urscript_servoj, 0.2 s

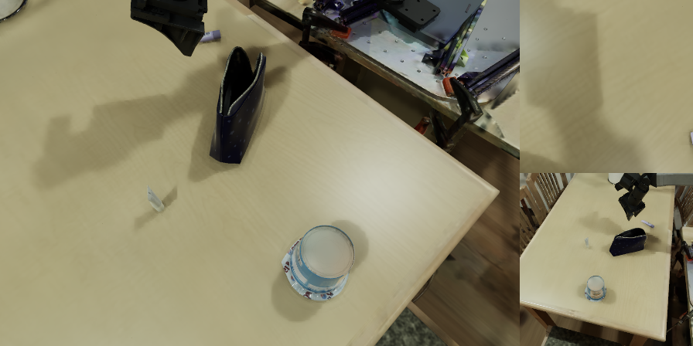R joints -9 122 109 -55 13 24, 453 -95 129, 32 -28 -91, -59 -81 4, 42. Camera 656 320 542, -28 -34 -90, -75 66 -2
servoj([-0.1623, 2.1232, 1.8944, -0.9657, 0.2255, 0.4139])
rq_move(110)

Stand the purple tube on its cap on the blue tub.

servoj([-0.2378, 2.0950, 1.9218, -1.0366, 0.1156, 0.3300])
rq_move(113)
